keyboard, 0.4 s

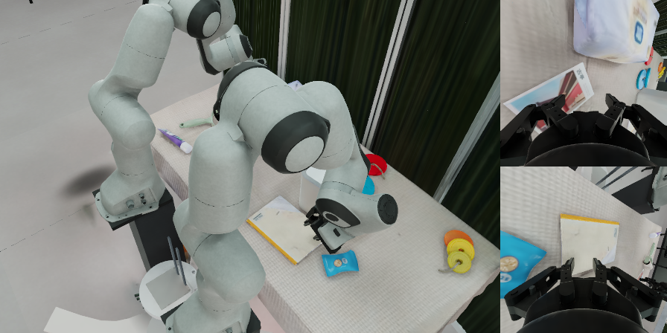R 193 1038 686, -37 84 39, -58 -54 61, 40. L 50 1061 1244, 38 82 -43, 54 -57 -61, 85. Camera 1092, 0 74 67, 100 -1 0

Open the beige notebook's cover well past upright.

L> w3
